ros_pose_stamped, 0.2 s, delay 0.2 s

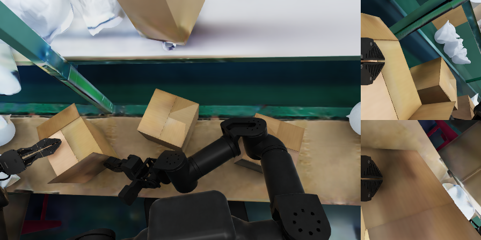R 279 293 117, 29 81 -51, 66 22 72, 2. L 372 440 210, 41 -82 -41, -90 -28 -33, 3. Camera 150 -30 1043, 26 2 -96, -16 -99 -6
right_pose: {position: {x: 0.2787, y: 0.2933, z: 0.1166}, orientation: {x: -0.388, y: -0.777, z: -0.492, w: 0.058}}
right_gripper: {position: 0.0021}
left_pose: {position: {x: 0.3715, y: 0.4396, z: 0.2095}, orientation: {x: 0.620, y: -0.565, z: 0.507, w: 0.197}}
left_gripper: {position: 0.0027}

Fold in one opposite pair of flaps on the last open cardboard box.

right_pose: {position: {x: 0.3152, y: 0.2762, z: 0.1171}, orientation: {x: -0.404, y: -0.763, z: -0.503, w: 0.038}}
right_gripper: {position: 0.0030}
left_pose: {position: {x: 0.3699, y: 0.4391, z: 0.2076}, orientation: {x: 0.621, y: -0.566, z: 0.504, w: 0.199}}
left_gripper: {position: 0.0029}
